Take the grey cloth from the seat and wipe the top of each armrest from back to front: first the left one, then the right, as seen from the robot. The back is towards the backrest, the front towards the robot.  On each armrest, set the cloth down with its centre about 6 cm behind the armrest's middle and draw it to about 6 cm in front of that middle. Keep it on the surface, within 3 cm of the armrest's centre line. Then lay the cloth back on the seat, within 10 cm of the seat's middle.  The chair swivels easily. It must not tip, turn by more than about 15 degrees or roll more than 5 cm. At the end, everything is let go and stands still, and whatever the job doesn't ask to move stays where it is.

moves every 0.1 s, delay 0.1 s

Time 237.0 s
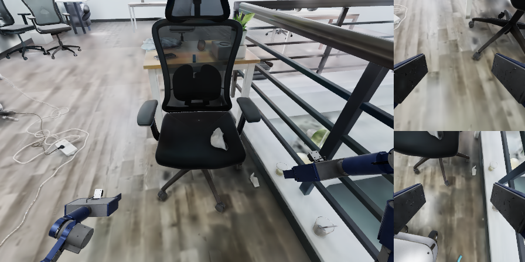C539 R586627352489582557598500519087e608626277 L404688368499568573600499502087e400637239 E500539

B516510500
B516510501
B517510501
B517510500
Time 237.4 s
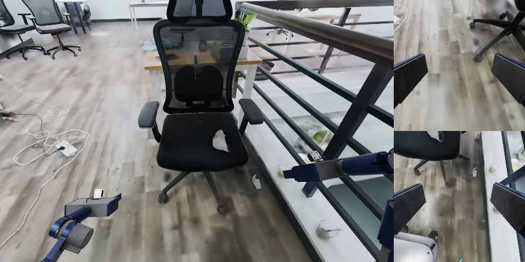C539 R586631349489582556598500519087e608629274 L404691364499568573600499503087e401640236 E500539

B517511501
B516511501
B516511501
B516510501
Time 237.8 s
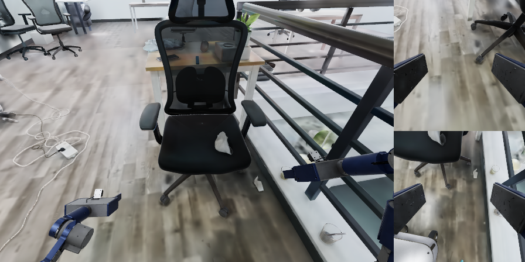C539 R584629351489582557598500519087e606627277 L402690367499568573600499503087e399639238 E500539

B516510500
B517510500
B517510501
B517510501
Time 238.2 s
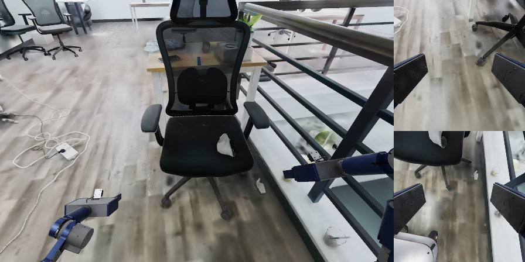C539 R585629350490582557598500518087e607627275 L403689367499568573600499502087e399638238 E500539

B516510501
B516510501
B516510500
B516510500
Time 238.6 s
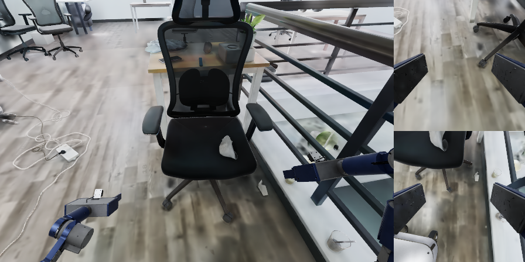C539 R582629352490582557598500518087e604627277 L400689369499568573600499502087e396638240 E500539

B517511501
B517511501
B517511501
B517510501
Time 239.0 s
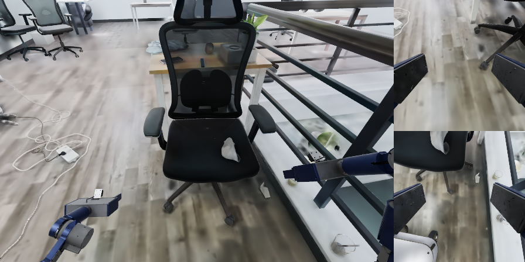C539 R584629353490582557598500519087e606627278 L402690369499568573600499502087e398639240 E500539

B516510500
B516510500
B516510501
B516510501
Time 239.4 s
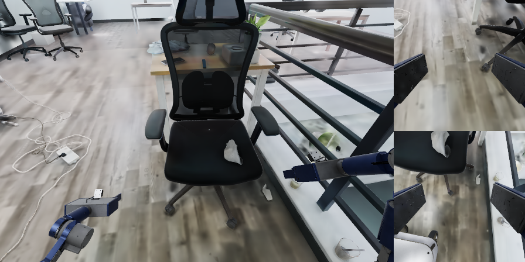C539 R579628355489582557598500519087e601626280 L397689371499568573600499503087e393637242 E500539

B516510501
B517510501
B517510500
B517511500
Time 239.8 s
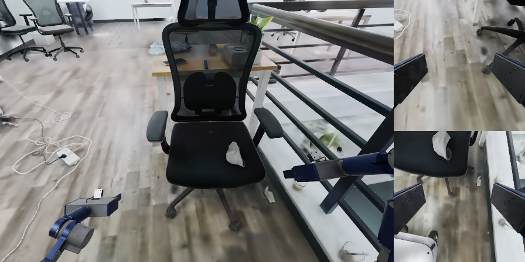C539 R583628352490582557598500518087e605626277 L401689369500568573600499502087e397638240 E500539

B517511501
B516511501
B516510501
B516510501
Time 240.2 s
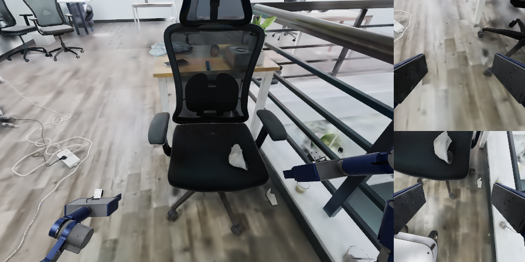C539 R585629350490582557598500519087e607627275 L403689367499568573600499502087e399638238 E500539

B516510501
B516510500
B517510500
B517510501
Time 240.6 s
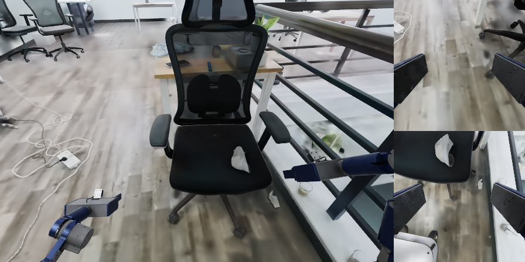C539 R585629351490582557598500519087e607627277 L403689368499568573600499502087e399638239 E500539

B517510501
B517510501
B516511501
B516511500
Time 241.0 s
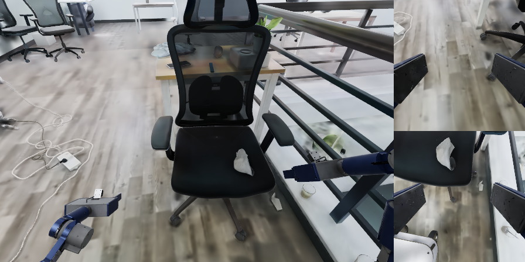C539 R582629349490582557598500519087e604627274 L400689365499568573600499502087e396638236 E500539

B516511501
B516510501
B517510500
B517510501
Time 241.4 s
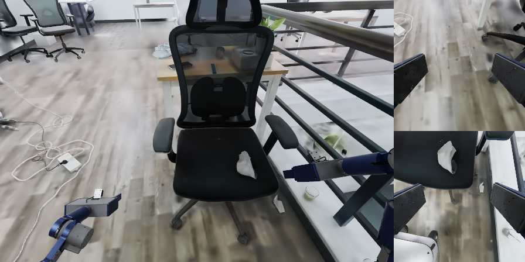C539 R580631351490582557598500518087e601629276 L398691368500568573600499502087e393640240 E500539

B517510501
B516510501
B516510501
B516510500
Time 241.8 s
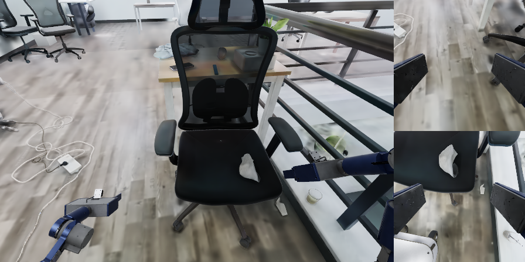C538 R586623354489582556598500520087e609621279 L404683368498568573600499504087e402632239 E500539

B516510500
B517510501
B517511501
B517511501
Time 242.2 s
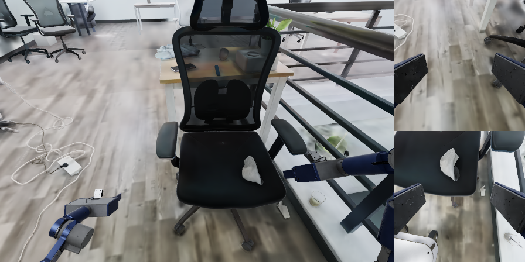C539 R584628352489582557598500519087e606626278 L402689368499568573600499503087e398637239 E500539

B516511501
B516510501
B516510500
B516510500
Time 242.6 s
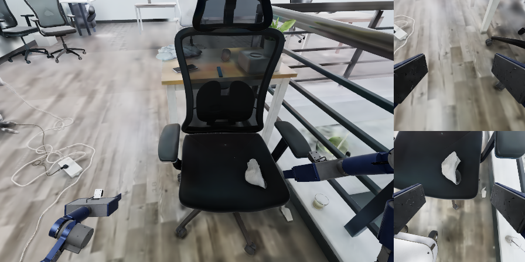C540 R583630354489582556598500520087e605628279 L400691368498568573600499503087e398639239 E500539

B517510501
B517510501
B517510501
B516510501
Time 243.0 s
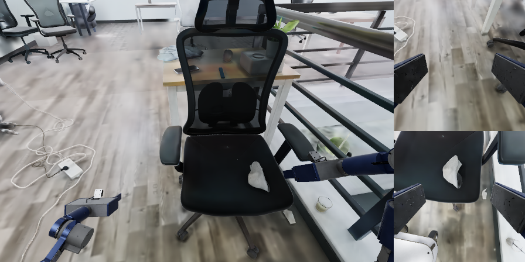C539 R586628352489582556598500519087e608626277 L403689367499568573600499503087e400638238 E500539

B516510500
B516510500
B516510501
B517511501
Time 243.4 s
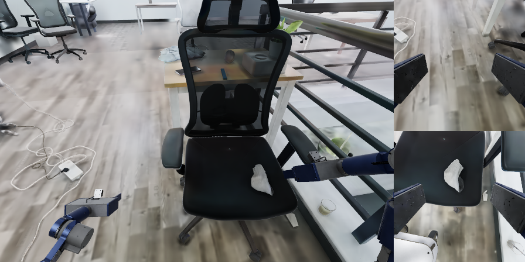C539 R583629350490582557598500518087e604627275 L401689367500568573600499502087e396638238 E500539

B517511501
B517511501
B517510500
B516510500
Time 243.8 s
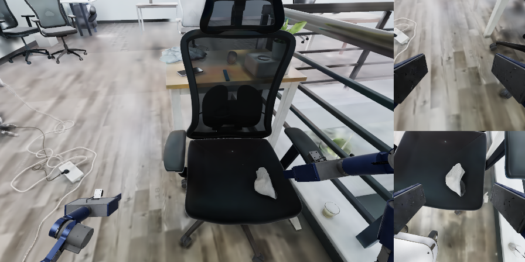C540 R584628353489582556598500520087e607626278 L402689367498568573600499504087e400638238 E500539

B516510501
B516510501
B516510501
B517510501
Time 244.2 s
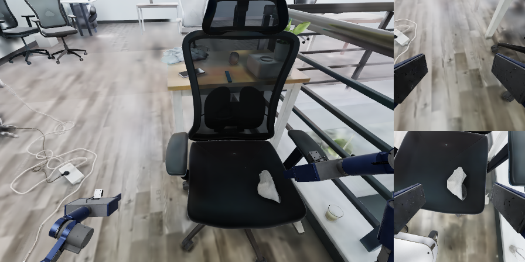C539 R584625353490582557598500519087e606623278 L402686369499568573600499502087e398635240 E500539

B517510501
B517510500
B516511500
B516511501
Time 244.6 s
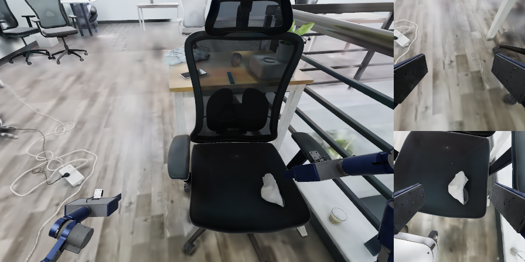C539 R583629353489582556598500520087e606627278 L401690367498568573600499503087e399639238 E500539

B516511501
B516510501
B517510501
B517510500
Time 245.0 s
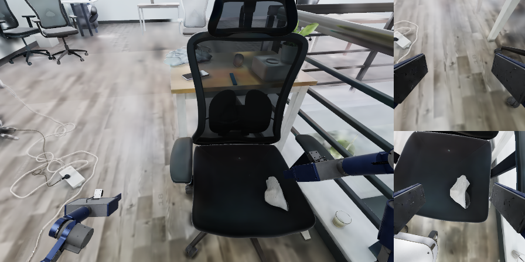C540 R584626351490582557598500519087e606624277 L402687368499568573600499502087e398636239 E500539

B517510500
B516510501
B516510501
B516510501
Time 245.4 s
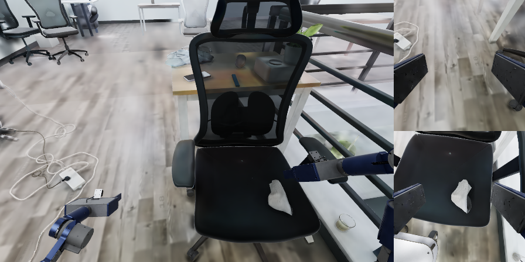C539 R583626350489582556598500519087e605624275 L401686365499568573600499503087e398635237 E500539

B516510501
B517510500
B517510500
B517510501
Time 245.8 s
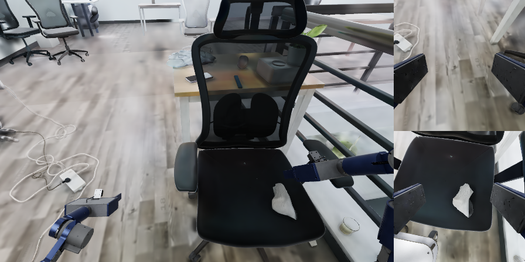C540 R583629351490582557598500519087e605627276 L401690367499568573600499502087e397639238 E500539

B516511501
B516511501
B512508500
B508505500
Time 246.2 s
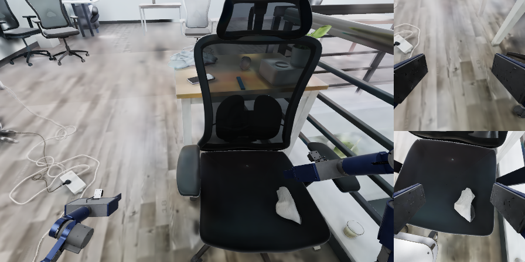C539 R585630351489582557598500519087e607628276 L403691367499568573600499502087e399639238 E500539

hold
hold
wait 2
R500505501e500503495
R501518502500501501500e499509483
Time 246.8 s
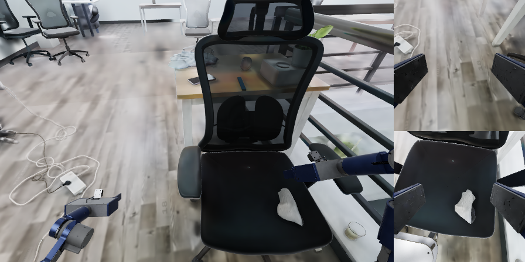C539 R585631350489582557598500519087e607629272 L403691366499568573600499502087e400639237 E500539

R503533502500502501500e499516468
R505546500500503501500e499518457
R507555495499504500500e499518449
R509557489499503499500e499514447
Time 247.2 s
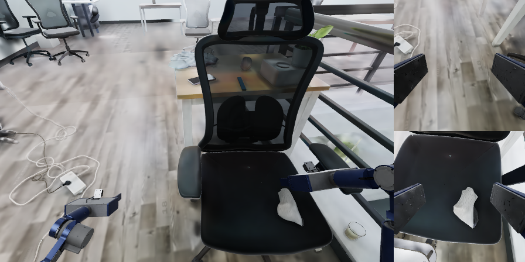C539 R587648351491581558599501515087e607635258 L403691366499568573600499502087e400639237 E500539

R510551487500502499500e500510450
R509541487499502499500e500506460
R505526490e499503476
R502510496e500501490
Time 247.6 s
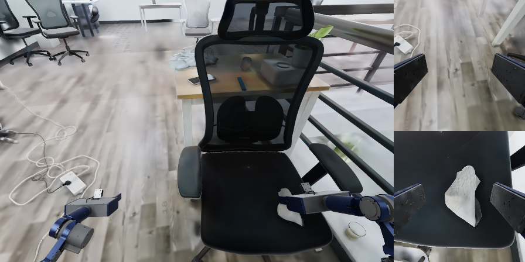C539 R590666346493582557599499513087e607638243 L403691366499568573600499502087e400639237 E500539

R501502499
hold
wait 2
R500506502
R500512503
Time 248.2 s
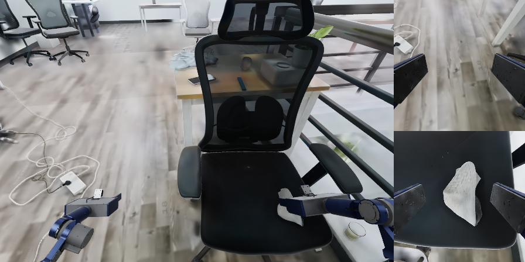C539 R591666346494582557599499512087e607638241 L403691366499568573600499502087e400639237 E500539

R500512503501499500500
R500512503
R500512503
R500512503
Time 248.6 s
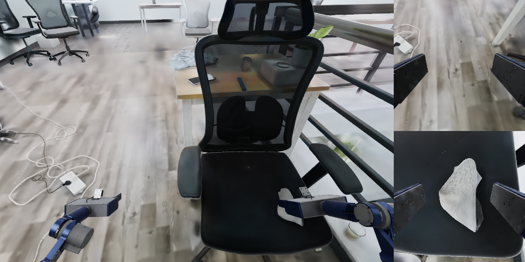C539 R591672348493581558599499513087e607639239 L403691366499568573600499502087e400639237 E500539

R500510503
R500509502
R499508502
R499508502
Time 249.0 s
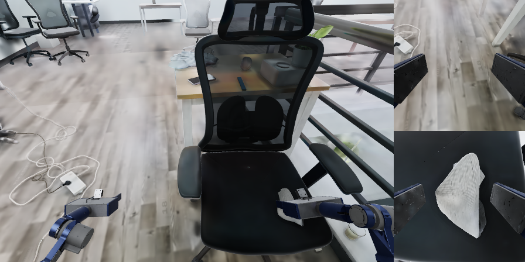C539 R591676349493581558599499513087e606639238 L403691366499568573600499502087e400639237 E500539

R500507502
R500506502
R500506502
R500504501
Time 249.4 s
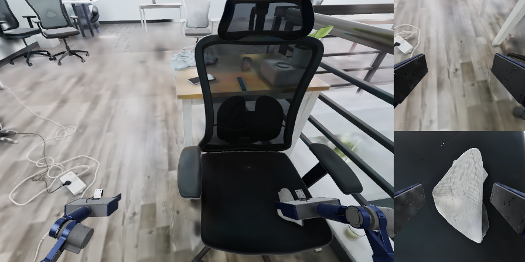C539 R591678350493581558599499513087e605639238 L403691366499568573600499502087e400639237 E500539

R499504501
R499505501
R500505501
R500504501
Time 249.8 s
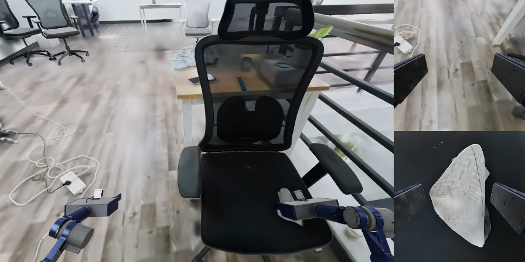C539 R591680350493581558599499513087e605639238 L403691366499568573600499502087e400639237 E500539

R500504501
R500504501
R500504501
R499505502
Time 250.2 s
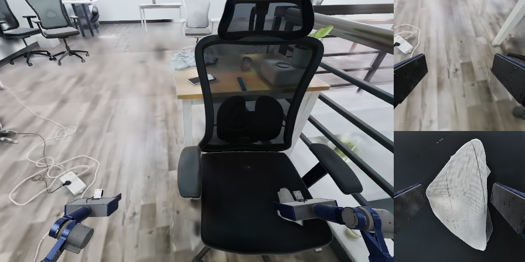C539 R591682351493581558599499513087e605639238 L403691366499568573600499502087e400639237 E500539

R499505501
R500504501
R500503501
R500501501500499500460
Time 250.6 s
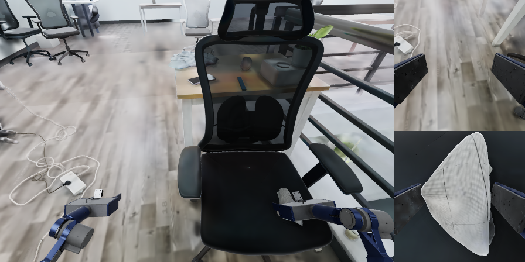C539 R590684351493581558599499513087e605639237 L403691366499568573600499502087e400639237 E500539

R500501500500499500460
R500500500500500500460
R500500500500500500460
R500500500500500500460
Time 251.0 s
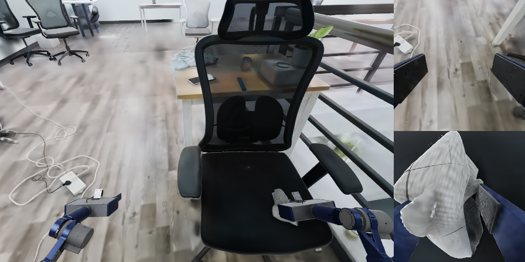C539 R590684351493581558599499514046e605639237 L403691366499568573600499502087e400639237 E500539

R500500500500500500460
R500500500500500500460
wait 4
R499489501
R497478501
